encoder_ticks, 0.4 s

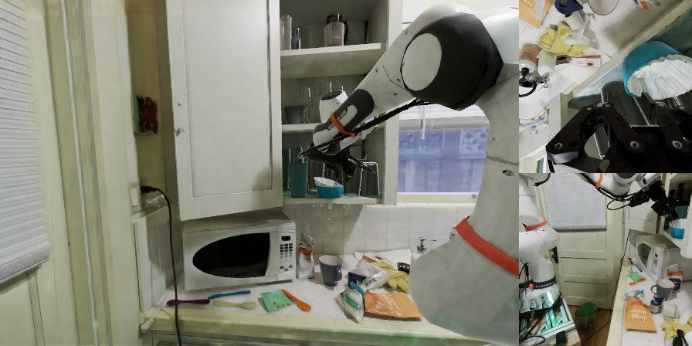R joints -53 -11 27 -117 -23 137 70, 550 -318 454, 29 -53 -80, 96 18 22, 44. Camera -74 448 563, 85 -52 -9, -53 -85 -2
1441,1928,2353,714,1791,3609,2847,44

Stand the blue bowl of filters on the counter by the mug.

1435,1990,2358,709,1730,3673,2896,44
